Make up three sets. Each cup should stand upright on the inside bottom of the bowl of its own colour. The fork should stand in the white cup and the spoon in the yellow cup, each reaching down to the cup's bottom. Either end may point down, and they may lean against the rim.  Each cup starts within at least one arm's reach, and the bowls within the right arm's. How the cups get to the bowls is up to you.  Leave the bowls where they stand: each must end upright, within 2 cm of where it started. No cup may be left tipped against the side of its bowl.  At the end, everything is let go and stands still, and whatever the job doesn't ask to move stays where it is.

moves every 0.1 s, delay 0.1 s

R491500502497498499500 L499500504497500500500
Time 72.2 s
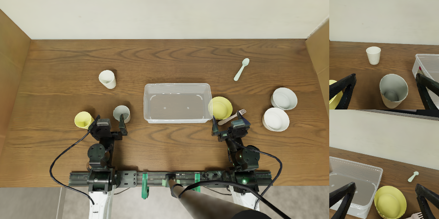C571 R564682306483507598597486518093 L447688306498515599600496503093

R482501503494497497500 L497500509493499500500
R469501506489495494500 L495497516488499499500
R463492508489496492500 L492486521486498499500
R456485510488496490500 L491478529484498498500
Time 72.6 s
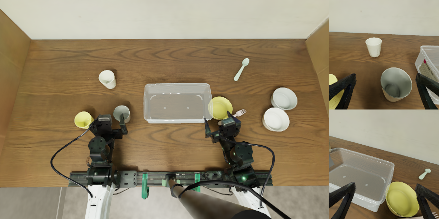C571 R554687306473520594594485530093 L446694309497531595600497505093

R452487511486497489500 L490478535483498498500
R446488511484497489500 L489483541479498498500
R441490511482496489500 L488486545478498498500
R435491512481494490500 L487487552478498499500
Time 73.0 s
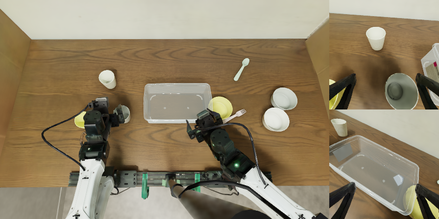C571 R534687306466545582585478547093 L443694319495558581600496509093

R429491513481493492500 L486487555479498499500
R424492512481491493500 L485490558480499499500
R421496510481490493500 L484494558481498499500
R418496508481488496500 L484497556483498500500
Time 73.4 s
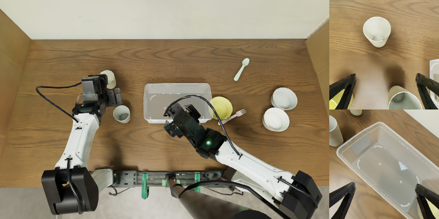C571 R512690309469572563575478562093 L439695334495583556599498512093

R416500507481487497500 L485498554484499500500
R419504505482487498500 L486496546487499500500
R421506503483487498500 L486496541490499500500
R427506501485487499500 L489493528496499501500
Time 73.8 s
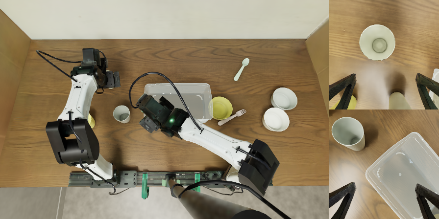C571 R485693311471588538563487577093 L437698349497595532599499514093

R431506501486488500500 L491493518
R444505500489490500500 L492492508502499502500
R454505500491491501500 L493492507502499502500
R471503499495493501500 L493493507502499502500
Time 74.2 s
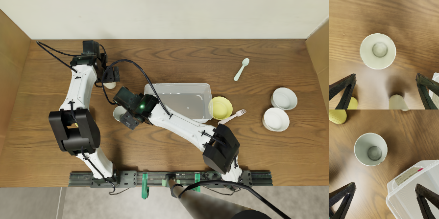C571 R470695312472593524556496583093 L436698352497595530599499514093

R482501499498495502500 L493493507503499502500
R489500499499497502500 L493496505
R491500499500497501500 L495498503
R491500500 L497498503
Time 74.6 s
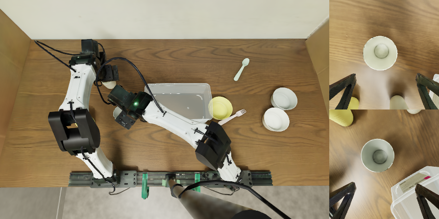C571 R466696312471593520554498584093 L435697353496595531599500515093

R491500500 L499499503
R493501499 L500499502
R497503499
R499502500
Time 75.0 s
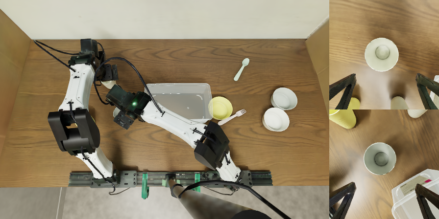C571 R464696312470593520552499586093 L434697354495595532599500515093

hold
hold
hold
hold
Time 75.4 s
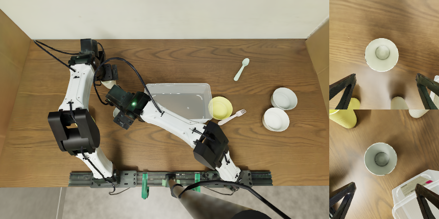C571 R464696312469593520552499586093 L434697354495594533599500515093

hold
R499507499 L499509497
R498515497 L497517495
R495524496 L496530491
R497534493 L495538487495500499500
R496538495497501497500 L496537496495501499500
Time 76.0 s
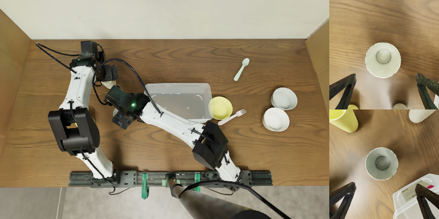C571 R461697313466592521551499586093 L433700356494593536599500515093

R495538499497502497500 L498538504495501499500
R493535503498502497500 L500535507495501498500
R490530505498502498500 L500528509496501498500
R487522507 L500516510
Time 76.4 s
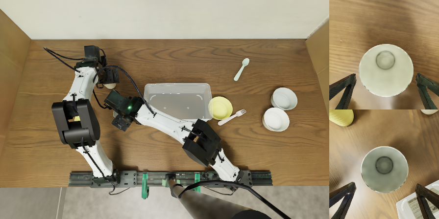C571 R459710313471594518550499586093 L431713358495595531599501515093

R484513509 L500507510
R487506508501502503500 L500502505
R490504506501502502500 L501501502
R494501503
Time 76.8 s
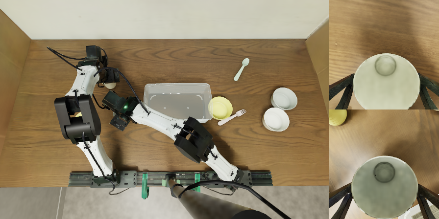C571 R455714315470594519550499586093 L431714360495595532599501514093

R495500502
R498500501
hold
hold
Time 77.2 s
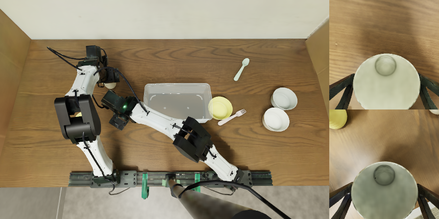C571 R454714315470593519550499586093 L431715360495595532599501514093

hold
hold
hold
hold
hold
